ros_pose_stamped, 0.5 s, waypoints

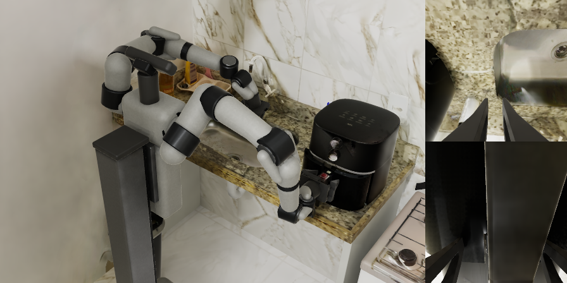R 365 -424 280, 99 -1 -11, 1 100 -1, 76. L 382 -122 364, 24 -9 -97, 5 100 -8, 14. Camera -898 -983 1337, 63 53 -56, 64 -77 0
right_pose: {position: {x: 0.3651, y: -0.4240, z: 0.2801}, orientation: {x: -0.002, y: 0.745, z: -0.008, w: 0.667}}
right_gripper: {position: 0.0764}
left_pose: {position: {x: 0.3821, y: -0.1218, z: 0.3645}, orientation: {x: 0.020, y: 0.991, z: -0.044, w: 0.123}}
left_gripper: {position: 0.0141}

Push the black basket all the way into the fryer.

right_pose: {position: {x: 0.3807, y: -0.4187, z: 0.2822}, orientation: {x: 0.000, y: 0.741, z: -0.003, w: 0.671}}
right_gripper: {position: 0.0768}
left_pose: {position: {x: 0.3824, y: -0.1218, z: 0.3644}, orientation: {x: 0.019, y: 0.991, z: -0.044, w: 0.124}}
left_gripper: {position: 0.0152}
